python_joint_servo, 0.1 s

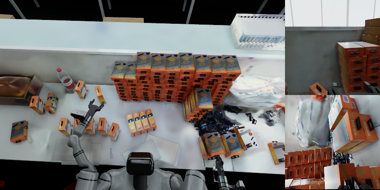R joints -32 98 -83 -34 -17 -68 133, 177 -539 121, 93 -14 -34, -34 4 -94, 15. L joints -12 -119 48 86 110 56 -122, 518 324 289, 93 -25 -26, -26 -96 0, 66. Camera -21 -10 1352, 49 1 -87, 2 -100 0
right.servo_j([-0.550, 1.718, -1.455, -0.593, -0.293, -1.193, 2.315])
right.gripper.move(0.015)
left.servo_j([-0.205, -2.073, 0.843, 1.503, 1.922, 0.979, -2.121])
left.gripper.move(0.066)

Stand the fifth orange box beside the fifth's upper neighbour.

right.servo_j([-0.526, 1.717, -1.458, -0.567, -0.295, -1.199, 2.317])
right.gripper.move(0.008)
